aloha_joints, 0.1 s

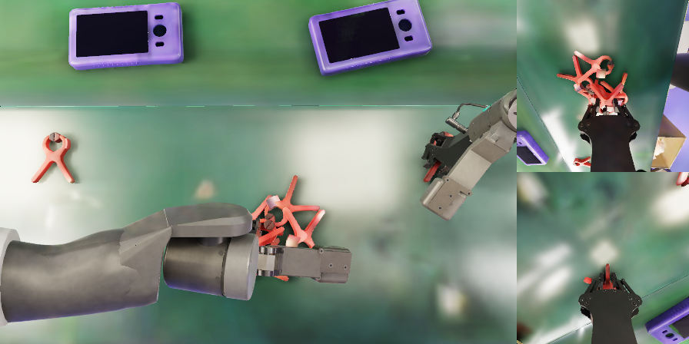R joints 88 40 -126 -69 1 -30 53, 422 -298 15, -13 8 -99, 57 82 -1, 20. L joints -78 25 108 -108 -50 63 -17, 292 10 48, 4 -12 -99, -99 13 -6, 32. Camera 301 -3 696, 17 1 -99, 0 -100 -1
[-1.355, 0.439, 1.885, -1.888, -0.880, 1.100, -0.304, 0.44, 1.534, 0.706, -2.204, -1.206, 0.015, -0.524, 0.923, 0.27]

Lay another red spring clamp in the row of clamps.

[-1.455, 0.472, 1.882, -1.945, -0.876, 1.097, -0.389, 0.24, 1.534, 0.706, -2.204, -1.206, 0.015, -0.524, 0.923, 0.29]
